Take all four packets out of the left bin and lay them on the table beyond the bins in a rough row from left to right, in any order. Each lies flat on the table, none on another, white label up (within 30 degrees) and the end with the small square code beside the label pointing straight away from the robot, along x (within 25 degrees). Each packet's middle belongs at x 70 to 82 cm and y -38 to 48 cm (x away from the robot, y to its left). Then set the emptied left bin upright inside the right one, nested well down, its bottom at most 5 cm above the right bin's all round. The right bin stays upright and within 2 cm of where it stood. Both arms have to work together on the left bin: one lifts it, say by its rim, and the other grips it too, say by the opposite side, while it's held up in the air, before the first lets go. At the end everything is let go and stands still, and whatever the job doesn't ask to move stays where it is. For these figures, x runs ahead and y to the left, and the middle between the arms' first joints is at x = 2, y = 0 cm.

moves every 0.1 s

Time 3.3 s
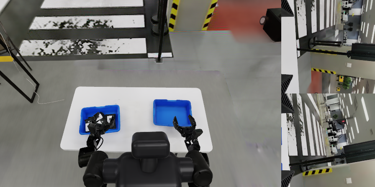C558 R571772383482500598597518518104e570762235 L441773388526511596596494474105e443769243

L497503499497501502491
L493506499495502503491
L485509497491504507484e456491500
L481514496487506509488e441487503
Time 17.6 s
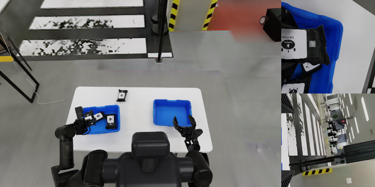C558 R571772383482500598597518518104e570762235 L401807386495583555597491522066e402760278

L498489503
hold
hold
L500498501
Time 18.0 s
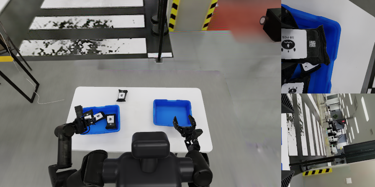C558 R571772383482500598597518518104e570762235 L401806386495584555597492522066e400758278

L500498501
hold
hold
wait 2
L502498506501501500504
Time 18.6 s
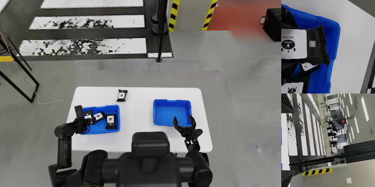C558 R571772383482500598597518518104e570762235 L401806386495584555597492522066e400758278

L505497511
L509495523502503501500e490490515
L513493533503504501500e489487522
L518493544503505502500
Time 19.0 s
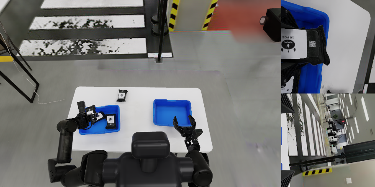C558 R571772383482500598597518518104e570762235 L405803397496582558598492518066e398754286

L522493553504506502500
L526494561506507502500
L526497563506507503500
L528504562505507503500
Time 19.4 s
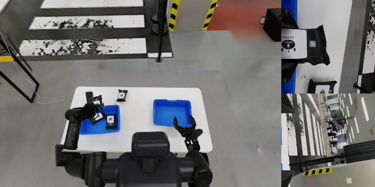C558 R571772383482500598597518518104e570762235 L415803420499577564600495508066e402753304

L527507562505506503500
L526514559505506503500
L525519557505506502500
L520530547503505502500
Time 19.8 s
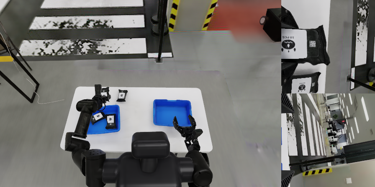C558 R571772383482500598597518518104e570762235 L425809444502572570600498500066e412750320

L517537539503503502500
L511542527501502502500
L509543519500502502500
L503536511
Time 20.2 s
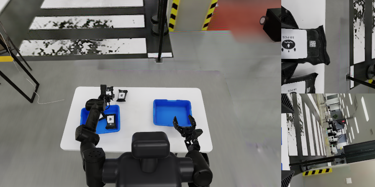C558 R571772383482500598597518518104e570762235 L430824455503570572600500496066e425749331

L502531505
L499520502499500500514
L500512501499500500511
L500508498499500500507
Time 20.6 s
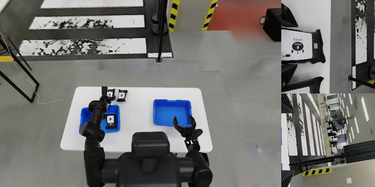C558 R571772383482500598597518518104e570762235 L429832456502570571600500497075e432746336

L501502500
hold
hold
L502501500
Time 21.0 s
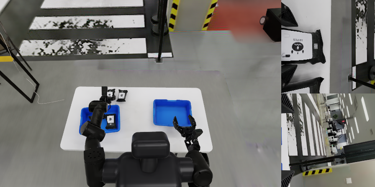C558 R571772383482500598597518518104e570762235 L429832456502570571600500497076e432746337

L502501499
hold
hold
L499502499
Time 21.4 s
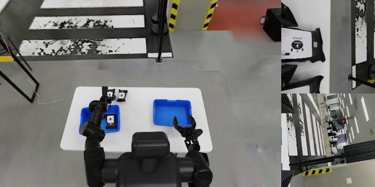C558 R571772383482500598597518518104e570762235 L430832456503570571600500496076e432746336

L499502499
hold
L501499501
hold
L501493499
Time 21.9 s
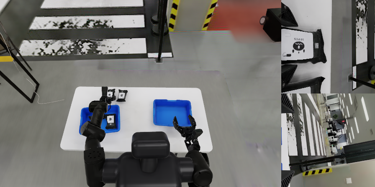C558 R571772383482500598597518518104e570762235 L430832456503570571600500496076e431746336

L501487498
L498478494500500501500
L498473489499501501500
L497467481496504505500
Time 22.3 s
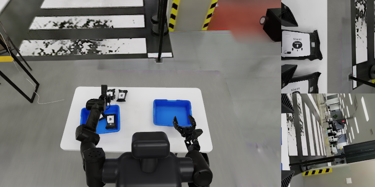C558 R571772383482500598597518518104e570762235 L430823452502572569600503495076e423748331

L495465474492507509500
L494468468487512513500
L491473463484515516500
L490479458480520518500
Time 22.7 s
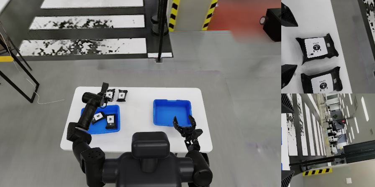C558 R571772383482500598597518518104e570762235 L427813439498583556596517479076e414743329

L489485453476523519500
L485486452475524519500
L485486453475525517500
L483491456476524514500
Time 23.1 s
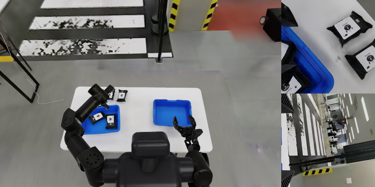C558 R571772383482500598597518518104e570762235 L423809416490597520573521435076e409724336

L482495460478523512500
L484500468483518509500
L487502476487513506500
L492505486492507503500
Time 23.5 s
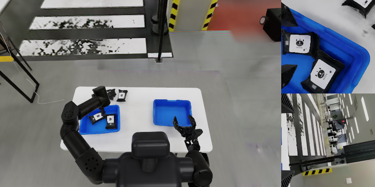C558 R571772383482500598597518518104e570762235 L419809404483598501554510417076e408714338

L495506493496504502500
L498504497
L498501500
hold
